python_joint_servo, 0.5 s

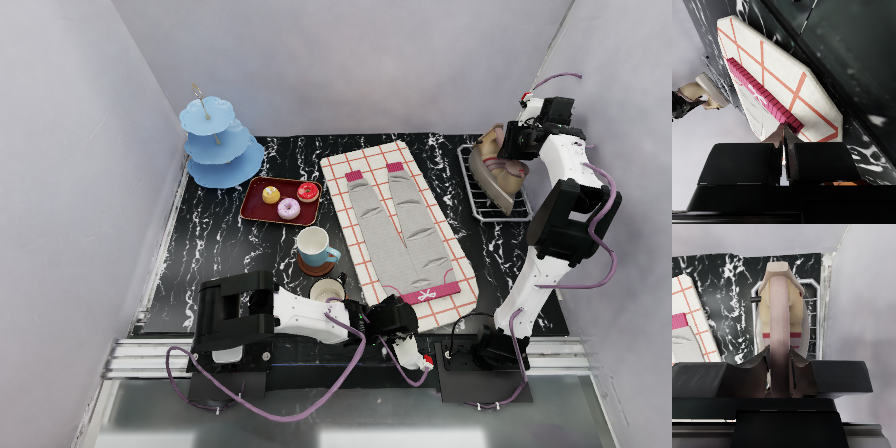R joints -17 122 106 -32 -14 -10, 530 -445 139, 70 2 -71, -2 -100 -5, 26. L joints -84 104 52 4 -16 73, 120 -111 43, 35 -61 -71, -35 62 -70, 0. Camera -124 33 850, 51 2 -86, 0 -100 -3
right.servo_j([-0.302, 2.130, 1.854, -0.561, -0.238, -0.175])
right.gripper.move(0.026)
left.servo_j([-1.459, 1.810, 0.902, 0.067, -0.280, 1.283])
left.gripper.move(0.000)

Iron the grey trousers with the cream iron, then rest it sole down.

right.servo_j([-0.302, 2.119, 1.960, -0.584, -0.240, -0.173])
right.gripper.move(0.000)
left.servo_j([-1.460, 1.812, 0.906, 0.050, -0.266, 1.276])
